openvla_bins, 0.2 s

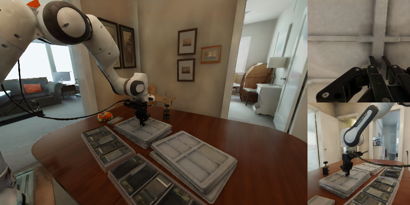R -78 148 857, 1 96 29, -77 -18 61, 16. Camera 438, -2 -96 -29

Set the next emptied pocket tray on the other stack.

133 117 119 128 129 128 1
